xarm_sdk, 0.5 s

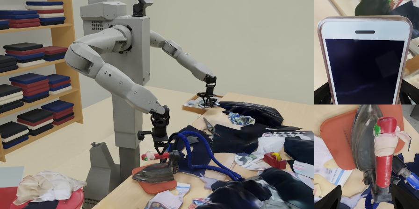R 376 -590 199, -7 19 -98, -38 90 20, 65. L 519 458 68, -3 -2 -100, -61 79 0, 83. Base. Camera 682 -1800 881, -24 91 -34, 97 25 0
right.set_servo_cartesian([376.2, -589.6, 199.3, 168.3, 0.2, -157.3])
right.set_gripper_position(610)
left.set_servo_cartesian([519.0, 457.9, 68.2, -180.0, -2.0, -142.3])
left.set_gripper_position(781)
base.move(0.0, 0.0, 0.0)

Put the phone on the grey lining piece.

right.set_servo_cartesian([376.4, -589.4, 199.3, 168.3, 0.2, -157.2])
right.set_gripper_position(616)
left.set_servo_cartesian([513.9, 419.6, 75.4, -180.6, -1.5, -138.7])
left.set_gripper_position(602)
